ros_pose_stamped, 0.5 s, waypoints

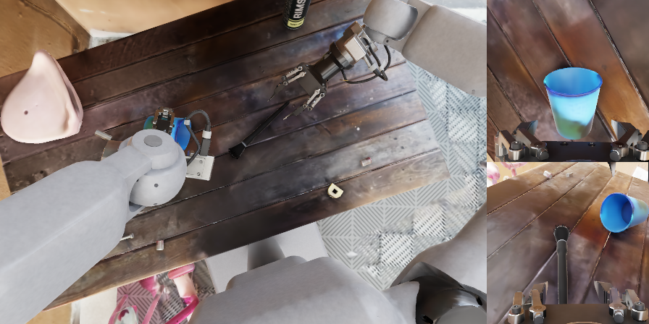R 405 -162 50, -21 80 -56, 89 39 22, 57. L 416 115 115, 36 9 -93, -81 52 -26, 88. Camera 239 -29 800, 9 -1 -100, -33 -94 -2
right_pose: {position: {x: 0.4046, y: -0.1617, z: 0.0499}, orientation: {x: -0.440, y: -0.767, z: -0.332, w: 0.328}}
right_gripper: {position: 0.0571}
left_pose: {position: {x: 0.4163, y: 0.1152, z: 0.1148}, orientation: {x: -0.489, y: 0.852, z: -0.049, w: 0.183}}
left_gripper: {position: 0.0878}

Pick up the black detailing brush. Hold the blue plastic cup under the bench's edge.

right_pose: {position: {x: 0.3858, y: -0.1226, z: 0.0189}, orientation: {x: -0.440, y: -0.765, z: -0.331, w: 0.333}}
right_gripper: {position: 0.0419}
left_pose: {position: {x: 0.4376, y: 0.1172, z: 0.0472}, orientation: {x: -0.499, y: 0.846, z: -0.044, w: 0.181}}
